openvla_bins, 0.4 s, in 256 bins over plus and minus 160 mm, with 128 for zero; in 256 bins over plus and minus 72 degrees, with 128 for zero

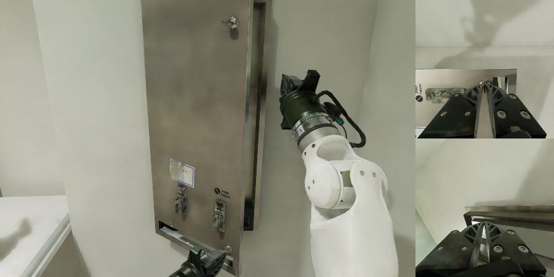R 172 -139 636, -13 -73 67, -17 68 71, 0. L 32 283 666, 67 -21 71, -2 95 30, 2. Camera 550, 0 -96 -30

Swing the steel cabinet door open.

128 128 128 128 128 128 0 151 121 153 128 113 123 0
